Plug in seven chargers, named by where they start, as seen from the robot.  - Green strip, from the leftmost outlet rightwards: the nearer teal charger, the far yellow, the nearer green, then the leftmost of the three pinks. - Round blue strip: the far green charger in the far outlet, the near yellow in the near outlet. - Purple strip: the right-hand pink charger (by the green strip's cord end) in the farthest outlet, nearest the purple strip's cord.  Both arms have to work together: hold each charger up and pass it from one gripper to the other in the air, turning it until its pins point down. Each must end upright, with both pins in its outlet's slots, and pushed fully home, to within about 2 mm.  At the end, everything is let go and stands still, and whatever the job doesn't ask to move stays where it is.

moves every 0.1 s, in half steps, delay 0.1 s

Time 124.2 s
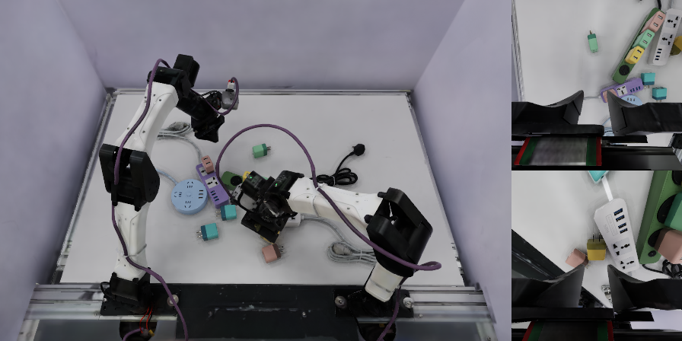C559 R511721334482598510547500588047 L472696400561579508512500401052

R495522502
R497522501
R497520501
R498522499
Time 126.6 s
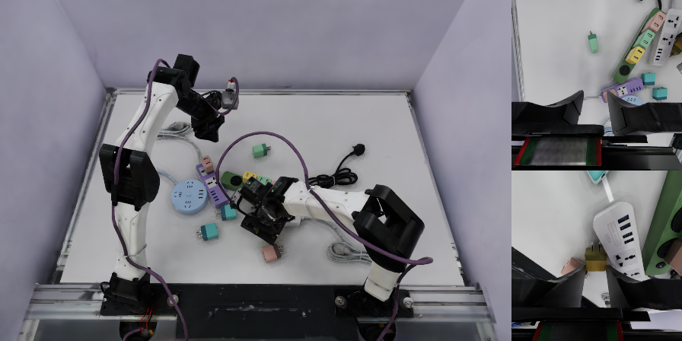C559 R510728334483598509547500588041 L472696401561579508512500401052

R500500500500500500460
R500500500500500500460
R501494498
R500490496
R501478494
R501464489
R502440487
R500418487
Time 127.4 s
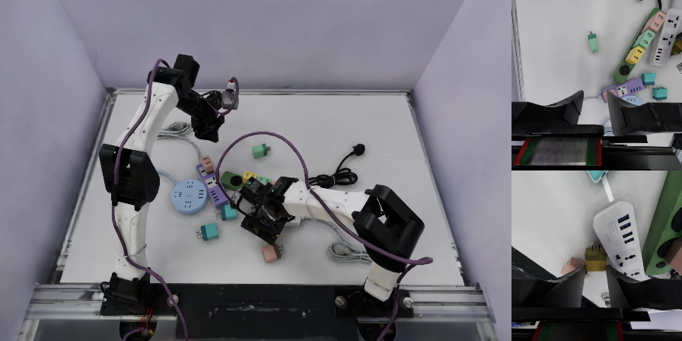C559 R511728334484598508547500588041 L472696401561579508512500401052

R491394491499504506490
R489382495498508508490
R488398501489520508490
R491418504479528507490
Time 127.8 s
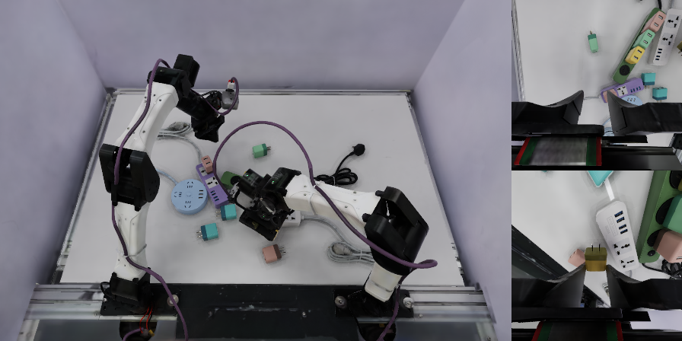C559 R509717333483598508549501587041 L472696401561579508512500401052

R491442509470538507490 L501494494499496497500
R493462514463542506490 L504488488497490496500
R490474511462544505490 L508472475497476492500
R485472508461544507490 L514442464499464488500
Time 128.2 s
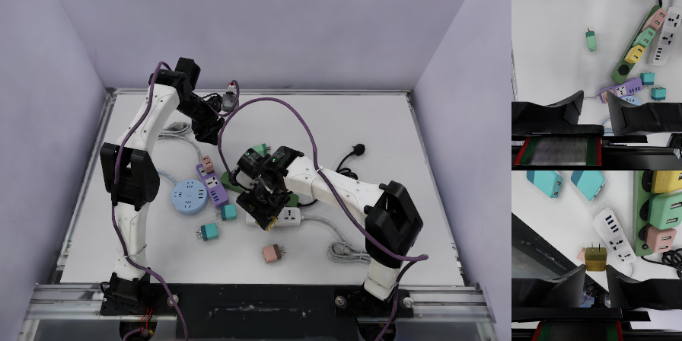C559 R507710337480598500562513577041 L472700399561579505514496401052

R478464509462546510490 L518408455504454484500
R474460512461546511490 L522386462510446480500
R477462511461548511490 L528390463510444480500
R478462509459548511490 L529406461504442479500
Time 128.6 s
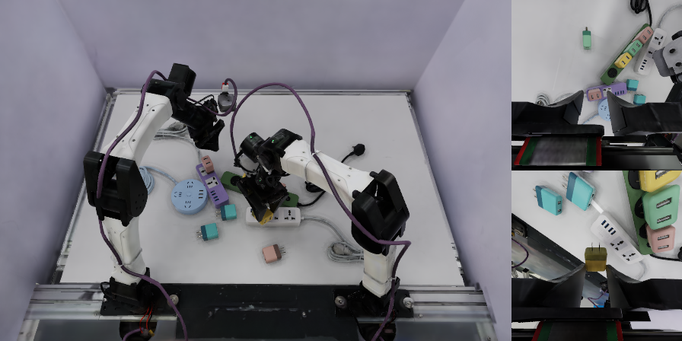C559 R504708341475596489577526558041 L472694391562577515534490407052

R478462509459548511490 L527416464501440480500
R475460510459546511490 L523422463498438481500
R472460511461546511490 L521420463499438479500
R472458511460546513490 L519416463499436479500
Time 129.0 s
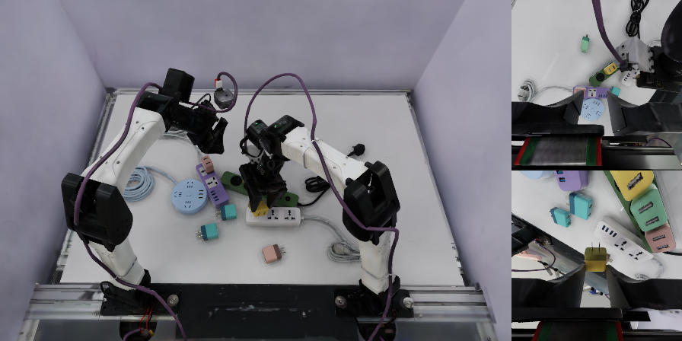C559 R502706346468593480586537534041 L475685382561574528556484419052

R472456511458548512490 L519416463499436479500
R471456512458548512490 L517418462499436479500
R470454514458548512490 L516428459499436479500
R470456514458548512490 L512436459499434479500
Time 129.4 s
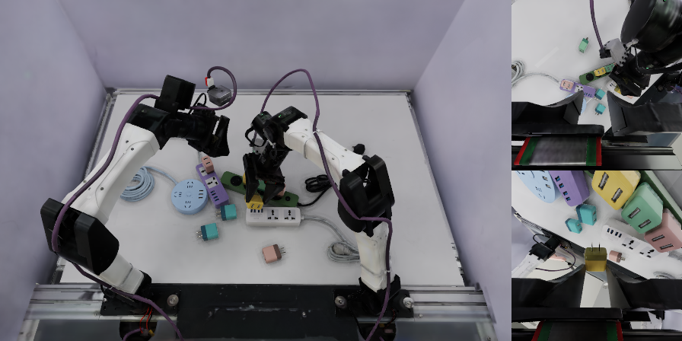C559 R499703350459587473589544507041 L478676374557571541574477437052

R470454516459548515490 L511452461497432479500
R469452518459548515490 L510464462497432479500
R467452521459548515490 L509478464497432479500
R465452525461548516490 L506484465499430479500
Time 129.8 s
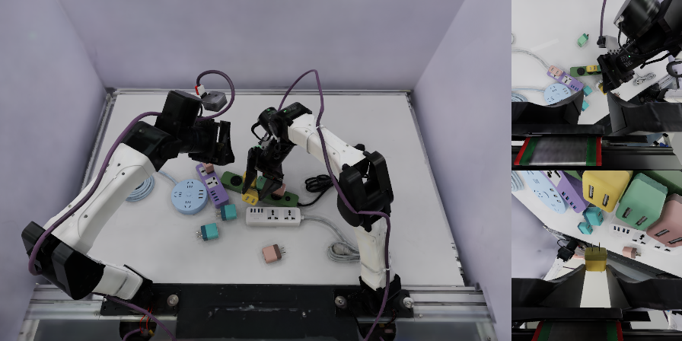C559 R496701352450581469587545479041 L481673364549570551586469460052

R464454527462548517490 L505484467502430479500
R466452528465546516490 L505482469503428477500
R472460520470538514490 L504480470504428475500
R478464512474528512490 L501482471503428477500
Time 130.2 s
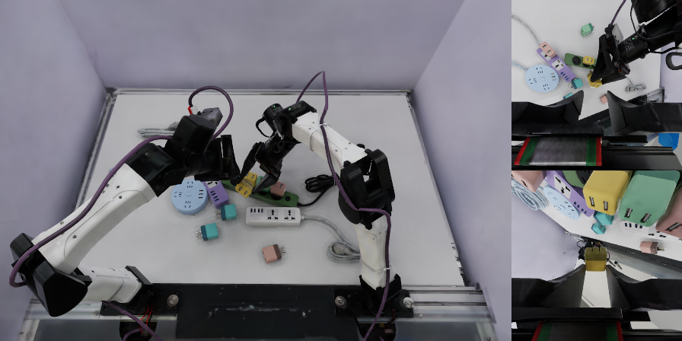C559 R492698357440574469577543453041 L484675354538571559592463486052

R485468504481518511490 L498488468500426478500
R488466501488510510490 L493494465499426479500
R494470499493506510490 L489498463498426481500
R497472496495504509490 L486500461498426481500
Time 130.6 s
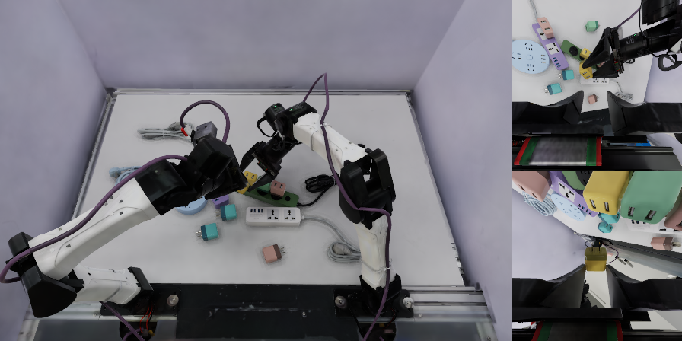C559 R490697358436571470572540444041 L488676346527571566588455512052

R497474496495502509490 L483510480499430484500
R498474495495502509490 L486520497500436487500
R498474495496502507490 L487526525505452491500
R500478496 L489526539507466495500
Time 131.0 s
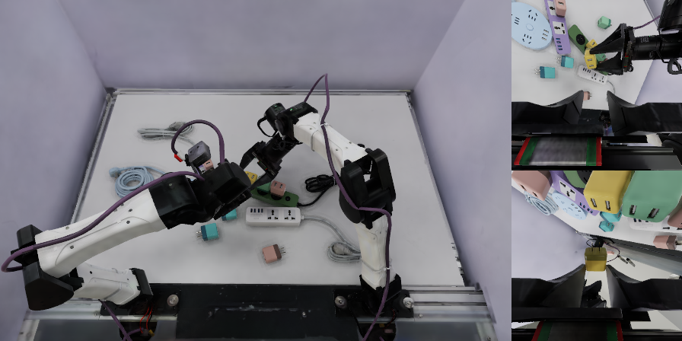C559 R490696358435569469571540442041 L489680340514573567579450537052

R500482496 L490522542510478498500
R502484496 L496514543511484496500
R502486496 L500508540513488497500
R502492496 L498502535512490499500
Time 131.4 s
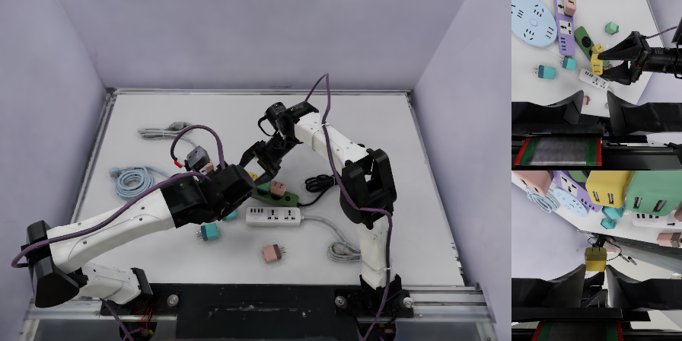C559 R490695358433568469569541441041 L488685343509574567575451544052

L500498531512492499500
R501504498 L500498531512492499500
R500506500 L497502532509494500500
R500506500 L497506532508494502500
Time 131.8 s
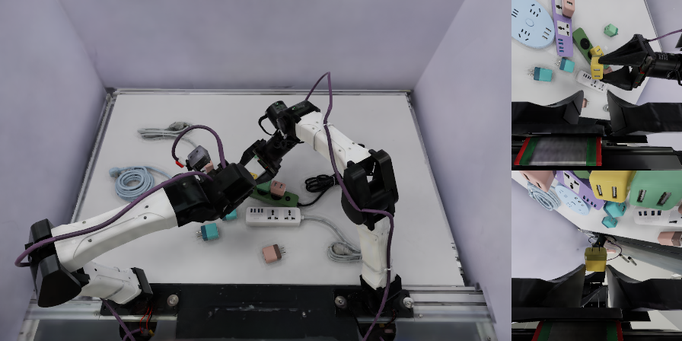C559 R490693358433567470569542441041 L489687345509573568573449545052

R500506500 L497502528508496502500
R500506500 L499500520508498502500
R500504500 L499496515508498502500
R502504501 L497492514508498502500
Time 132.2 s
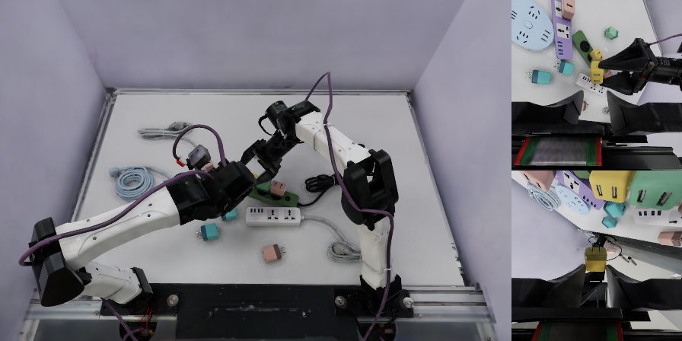C559 R490693358433567470569542441041 L489688348508572569573449546052

R500504500 L497492514508498502500
R499504502 L495492513507498504500
R499504502 L494494512507498504500
R499504502 L493494510505496503500
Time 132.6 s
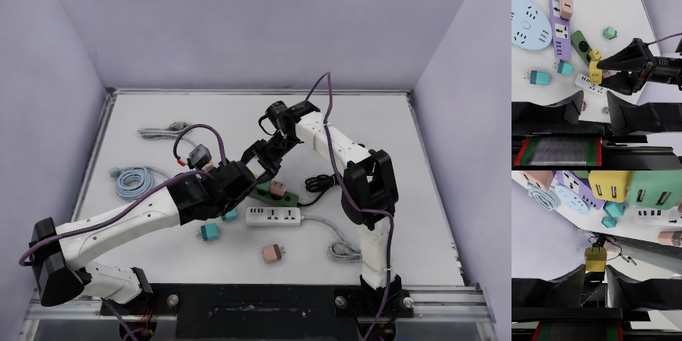C559 R490693358433567469569542441041 L489688348509572569573448545052

R499504502 L495496509505496503500
R499504502 L497496505
R499504502
R499504502
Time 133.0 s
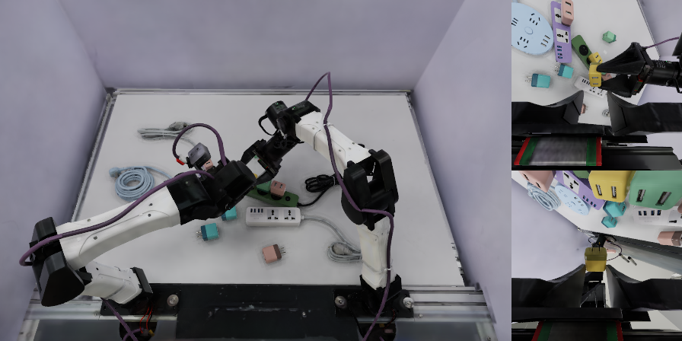C559 R490693358433567469569542441041 L488688349506570571573448544052

R501504503
R499504502
R499504502 L504498497
R499504502 L503498499
L501498498
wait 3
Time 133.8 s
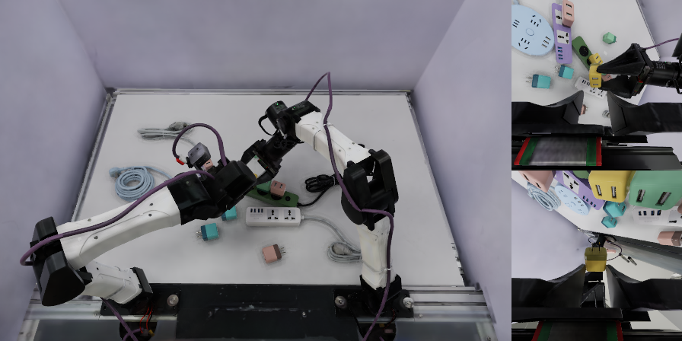C559 R490693358433567469569542441041 L488688349506570571573448545052

hold
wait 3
L503504504
L502508510499502497500
L503520517497502496500
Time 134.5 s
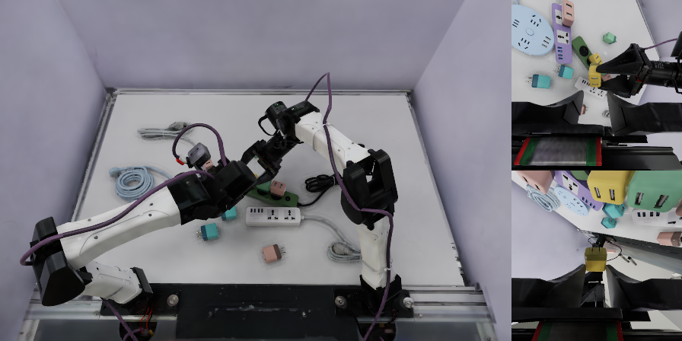C559 R490694358433568469569542441041 L488688350506570571573448545052

L503528524
L502538523494504499500
L505538516493506501500
L507536513493506501500
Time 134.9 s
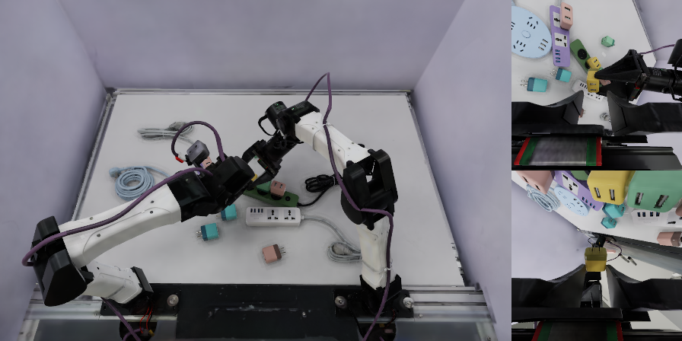C559 R490694358433568469569542441041 L488689353506569572571446546052

L507532508495506502500
L504532509495506502500
L504534509495506502500
L503532508495506502500
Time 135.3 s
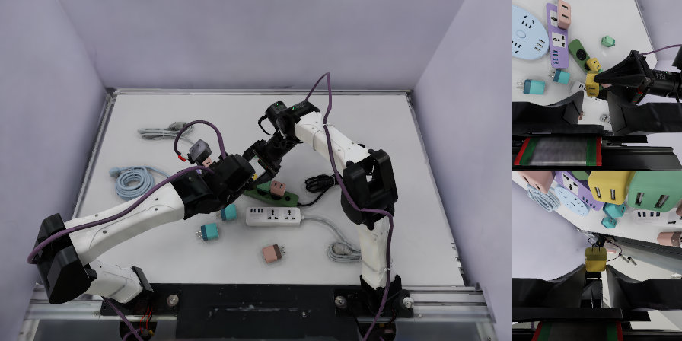C559 R490694358433568469569542441041 L489691355507570571571446546052

L504532506495506502500
L504530506495506502500
L503528504495506502500
L502524501495506502500
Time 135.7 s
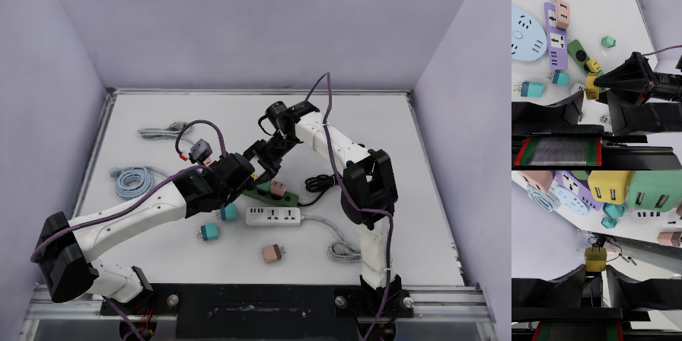C559 R490694358433568469569542441041 L489693357507570571571446546052

L501522498495506502500
L499522497495504502500
L499522497495504502500
L499522497495504502500
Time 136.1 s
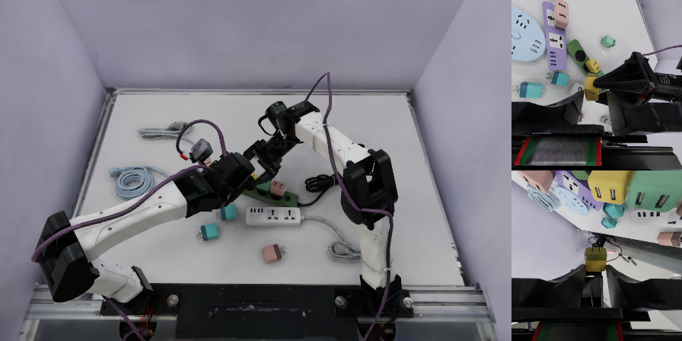C559 R490694358433568469569542441041 L489693357508570571571446545052

L499518497496504503500
L501510498
L501504498
hold
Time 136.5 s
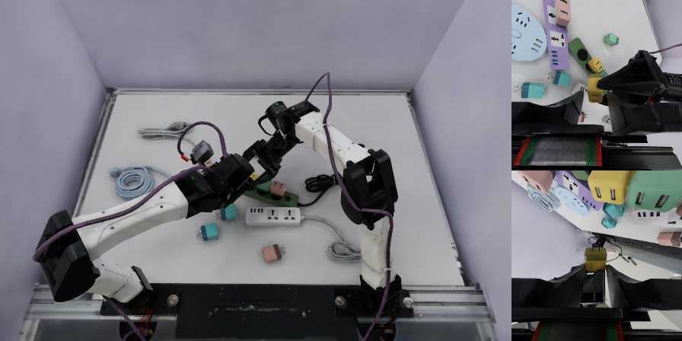C559 R490694358433568469569542441041 L489696356508571570572448545052

hold
hold
hold
L500500500500500500460
L500500500500500500460
